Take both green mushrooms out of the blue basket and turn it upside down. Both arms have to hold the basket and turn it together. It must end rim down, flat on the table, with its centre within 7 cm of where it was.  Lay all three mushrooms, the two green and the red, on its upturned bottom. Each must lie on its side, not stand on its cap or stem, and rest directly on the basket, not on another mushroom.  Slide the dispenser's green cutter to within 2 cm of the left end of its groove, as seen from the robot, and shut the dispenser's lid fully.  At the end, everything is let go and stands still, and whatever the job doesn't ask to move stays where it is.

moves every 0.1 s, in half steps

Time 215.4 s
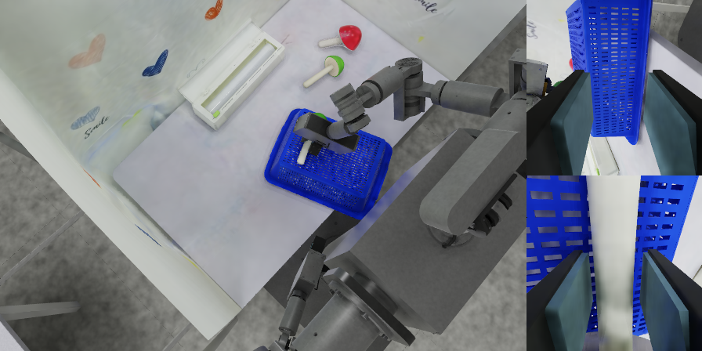C574 R533779358472594522410466529028e591730386 L538777284536541584484591462028e504742161

R500506500500500500506e496488511
Re493484512
R499496504502500501507
R500498500500500500507
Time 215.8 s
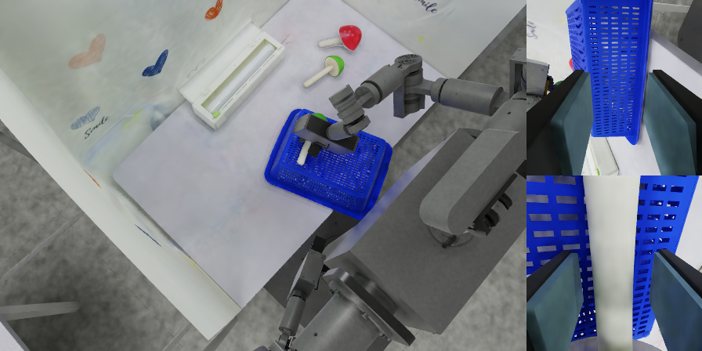C574 R532779358472593522411466529037e591729387 L538777284536541584484591462028e504742161

hold
hold
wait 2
R503494499
R505488498
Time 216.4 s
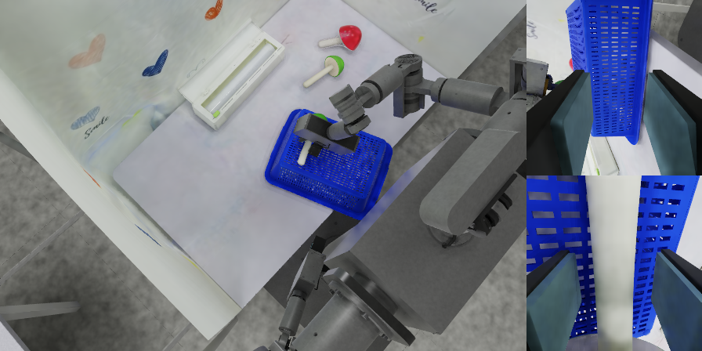C574 R533778358472593522410466529038e590728388 L538777284536541584484591462028e504742161

R509472493
R512458490
R509444493502496501500
R508434495504494500500
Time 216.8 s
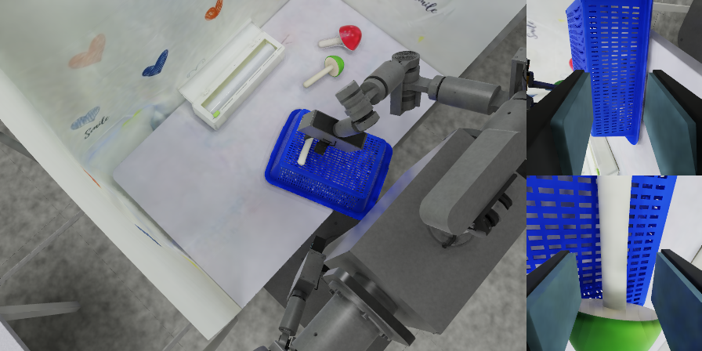C574 R536769357472593523410467527038e588725388 L538777284536541584484591462028e504742161

R502428522504494500500
R498428551504496501500
R510462587494520500509e530500539
R522492613483544500509e560526544
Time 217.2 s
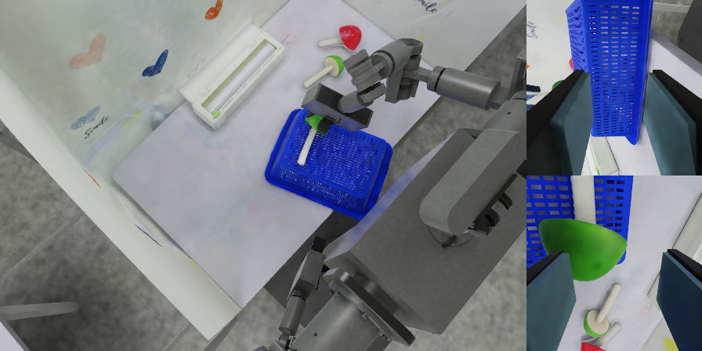C574 R538757370474594523412468536045e589720395 L538777284536541584484591462028e504742161

R527506617479550499509
R527506617479550499506
R526506619478552501508
R528506619479550499507
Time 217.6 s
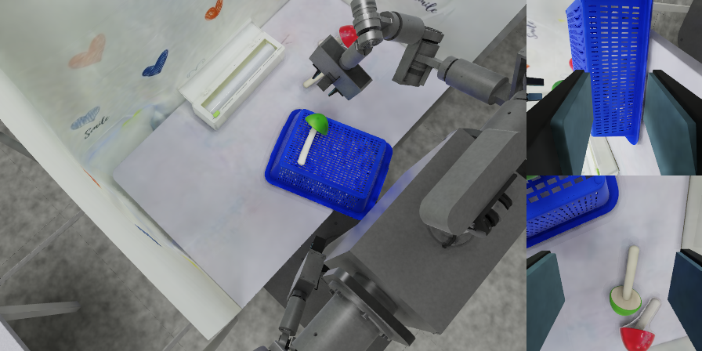C574 R543759395482597515433477571058e603722405 L538777284536541584484591462028e504742161

R529508616479548499508e546504526
R528508615481548499506e539502521
R528514609484542503500
R529520607488538504500
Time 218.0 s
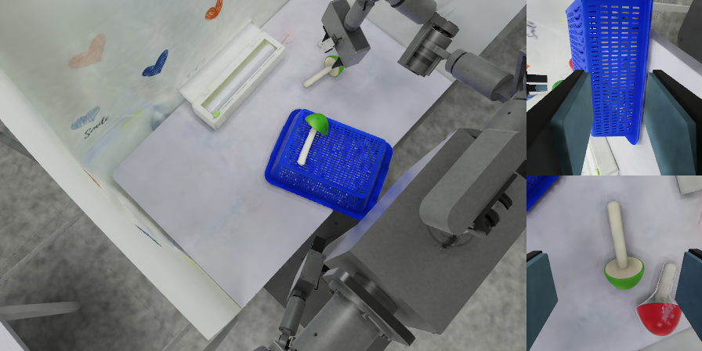C574 R549761420485599507461488591065e612722410 L538777284536541584484591462028e504742161

R531530599490534503500
R533536594492528504500
R533542589495524507500
R534548587499522508500
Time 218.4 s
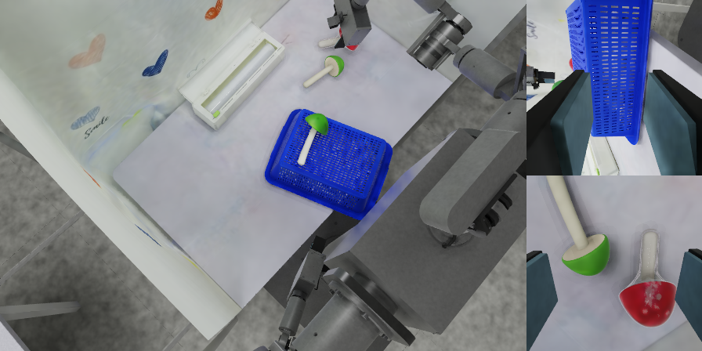C574 R555769440482598506482490598065e620722413 L538777284536541584484591462028e504742161

R530544575500518506500
R528538562499514504500
R517524540499510502500
R510514525499506502500
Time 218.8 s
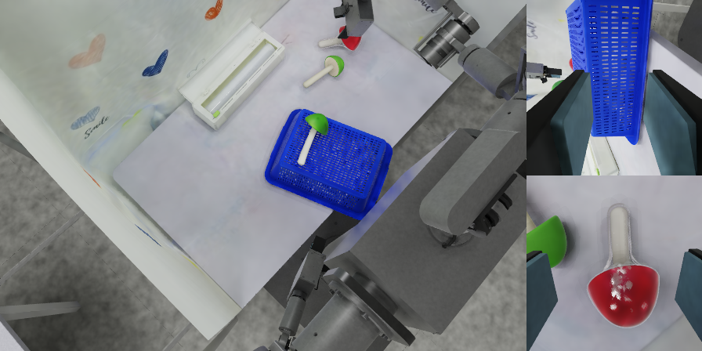C574 R560776451480598508491490599065e625723414 L538777284536541584484591462028e504742161

R505506510
hold
hold
hold
R496512500
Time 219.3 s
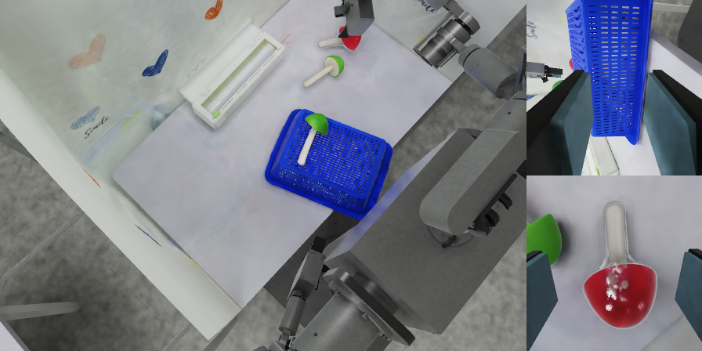C574 R560777453479597508492490599065e625723414 L538777284536541584484591462028e504742161

R492522504
R486548503500500500490
R479570505500500500490
R480578503500500500488
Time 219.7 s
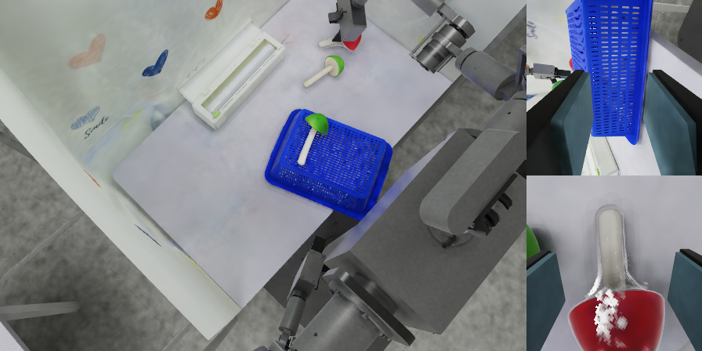C574 R557789455478597509493489599054e622725412 L538777284536541584484591462028e504742161

R480576503500500500491
R482566502
R485556501
R489542500500500500495
